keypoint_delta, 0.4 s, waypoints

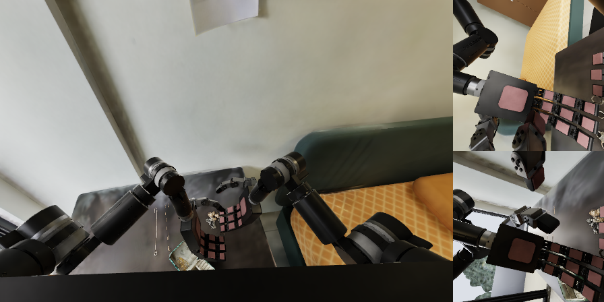R -32 716 403, -52 36 77, -38 72 -59, 117, tips -37 84 168, 72 208 224, 68 235 199, 66 256 169. L -8 742 331, 36 58 73, -47 -57 68, 117, tips -34 -91 164, 59 -219 212, 51 -241 183, 49 -259 151. Base. Camera 924, 0 73 69, 100 -1 0

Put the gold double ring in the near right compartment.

R492500479498500500499501500t499500499i501500500m500499500r499500500 L491500479497498503501503497t500500500m500500500r500500500 B500500500
